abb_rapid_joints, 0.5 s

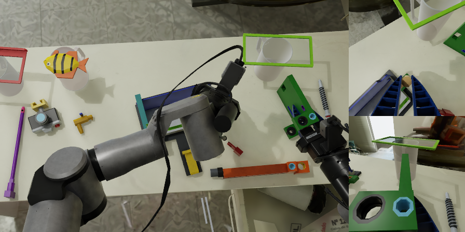R joints -7 -39 17 -65 21 -29 -38, 475 -292 61, 87 42 -26, 43 -90 0, 14. L joints -62 16 -60 -76 27 64 46, 496 -85 106, 53 -27 -80, -47 -88 -2, 17. Camera 138 31 1125, 28 1 -96, 2 -100 0
T_ROB_R: MoveAbsJ [-7.3,-38.7,16.9,-64.8,20.8,-29.4,-38.2], vmax, fine, tool0;
T_ROB_R: g_MoveTo 13.8;
T_ROB_L: MoveAbsJ [-61.9,16.1,-59.8,-75.9,27.4,63.6,46.5], vmax, fine, tool0;
T_ROB_L: g_MoveTo 17.3;

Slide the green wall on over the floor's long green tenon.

T_ROB_R: MoveAbsJ [-6.5,-40.0,17.2,-67.9,21.0,-27.3,-37.1], vmax, fine, tool0;
T_ROB_R: g_MoveTo 0.0;
T_ROB_L: g_MoveTo 2.4;
